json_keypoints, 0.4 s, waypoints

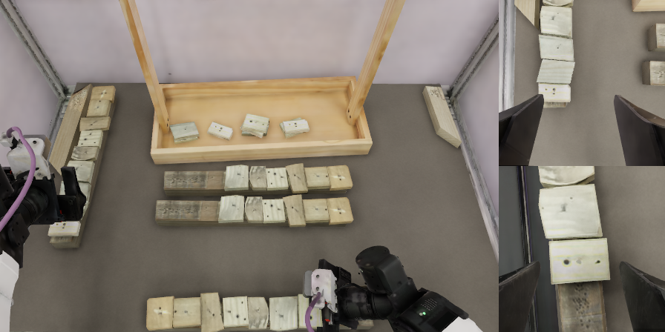R 122 -119 68, 7 78 -63, 100 -10 0, 87. L 304 386 196, 76 2 -65, 2 -100 0, 80. Camera -20 6 875, 51 1 -86, 1 -100 -1
{"right": {"points": [113.2, -212.4, 143.0, 69.0, -114.2, 68.0, 175.1, -124.4, 67.8]}, "left": {"points": [212.6, 383.4, 273.5, 305.3, 336.1, 195.6, 302.8, 436.0, 196.0]}}

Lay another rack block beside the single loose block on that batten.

{"right": {"points": [114.3, -213.3, 159.1, 70.5, -114.7, 84.3, 176.4, -125.3, 83.9]}, "left": {"points": [212.5, 383.4, 273.5, 305.2, 335.8, 195.6, 302.7, 436.3, 196.0]}}
